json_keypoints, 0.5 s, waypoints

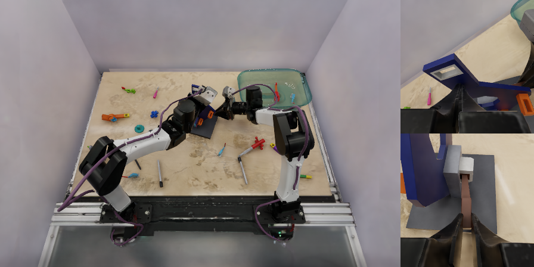R 445 -66 77, 23 93 -28, 97 -25 -1, 13. L 420 29 227, 95 -29 -13, -32 -83 -45, 0. Camera -155 12 954, 48 0 -87, 0 -100 0
{"right": {"points": [416.6, -177.3, 110.4, 428.8, -61.6, 76.8, 460.6, -69.7, 76.4]}, "left": {"points": [306.6, 63.8, 243.1, 417.0, 20.2, 222.6, 423.4, 36.9, 231.7]}}

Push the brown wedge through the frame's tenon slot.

{"right": {"points": [419.1, -158.7, 117.6, 436.0, -45.1, 81.2, 455.4, -49.9, 80.8]}, "left": {"points": [306.5, 63.8, 243.1, 416.8, 20.2, 222.6, 423.3, 36.9, 231.6]}}
